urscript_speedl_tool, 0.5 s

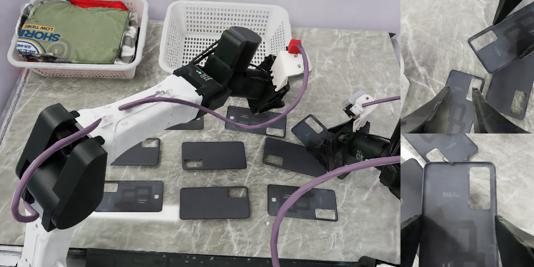R 293 626 308, -56 46 69, 78 0 63, 76. L 179 539 365, 89 42 17, 13 10 -99, 24. Camera 702, 0 89 46, 100 0 0

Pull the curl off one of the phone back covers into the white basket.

speedl(in_tool([0.004, -0.019, 0.012, 0.09, 0.00, -0.02]), a=5) # right
rq_move(68) # right
speedl(in_tool([-0.036, 0.017, 0.036, -0.08, -0.03, 0.01]), a=5) # left
rq_move(183) # left
